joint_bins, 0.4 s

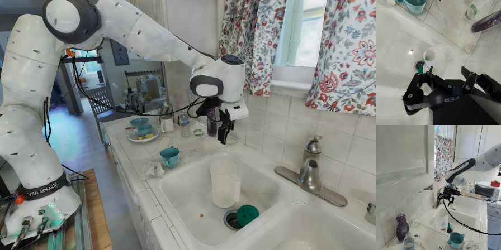R joints -7 28 -13 -102 36 132 23, 662 -156 167, 20 27 -94, 87 39 30, 88. Camera 171 -684 532, 46 80 -39, 85 -52 -8

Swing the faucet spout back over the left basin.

119 127 125 130 122 129 95 255
